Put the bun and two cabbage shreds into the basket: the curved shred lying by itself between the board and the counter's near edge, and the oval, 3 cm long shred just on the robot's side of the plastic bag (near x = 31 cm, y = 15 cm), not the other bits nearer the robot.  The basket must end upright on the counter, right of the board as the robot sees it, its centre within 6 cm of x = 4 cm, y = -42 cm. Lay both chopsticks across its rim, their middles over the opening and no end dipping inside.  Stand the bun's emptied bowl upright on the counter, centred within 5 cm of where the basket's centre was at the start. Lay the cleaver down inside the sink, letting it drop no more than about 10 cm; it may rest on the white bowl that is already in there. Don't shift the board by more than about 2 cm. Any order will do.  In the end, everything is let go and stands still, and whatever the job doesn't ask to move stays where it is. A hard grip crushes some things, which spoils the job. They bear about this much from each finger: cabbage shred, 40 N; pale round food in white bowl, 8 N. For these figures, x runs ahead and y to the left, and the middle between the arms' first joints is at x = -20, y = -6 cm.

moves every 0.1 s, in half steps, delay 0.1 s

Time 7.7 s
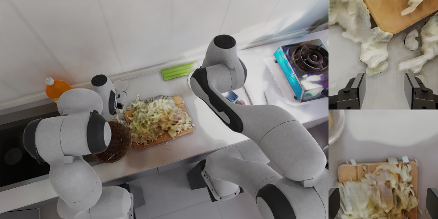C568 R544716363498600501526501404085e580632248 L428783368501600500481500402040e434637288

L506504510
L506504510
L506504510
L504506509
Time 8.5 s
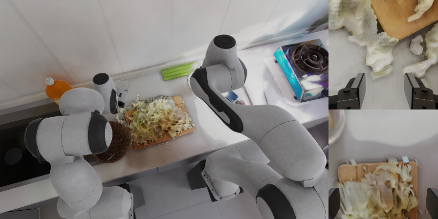C568 R544716363498600501526501404085e580632248 L430783369500600499483500401040e434637289

L496506501
hold
hold
hold
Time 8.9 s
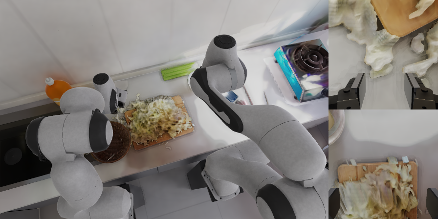C568 R544716363498600501526501404085e580632248 L429784369500600499483499401040e434638290

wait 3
L499502504
L498506508
L498514510
L498522510
L498526508
L498528508
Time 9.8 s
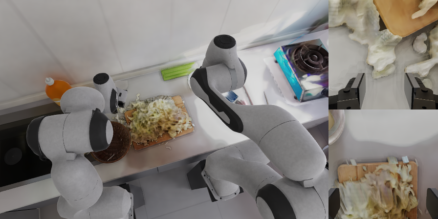C568 R544716363498600501526501404085e580632248 L429786370500600499483499401040e434639291

L499528506
L499528506
L500522506
L500518506
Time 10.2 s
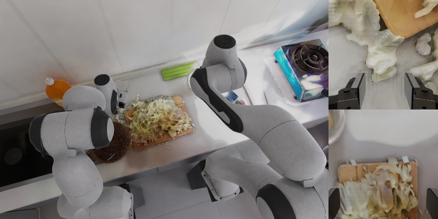C568 R544716363498600501526501404085e580632248 L429788370500600499483499401040e434640293

L500514506
L500510506
L500508506
L501508504
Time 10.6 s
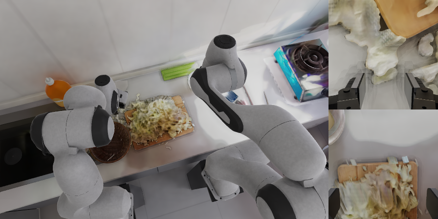C568 R544716363498600501526501404085e580632248 L429789370500600499483499401040e434641294

L501506504
L501506504
L501504502
hold
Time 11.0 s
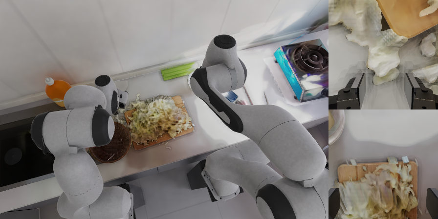C568 R544716363498600501526501404085e580632248 L429790370500600499483499401040e434641295

hold
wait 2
L498502501
L497504503
L497510505
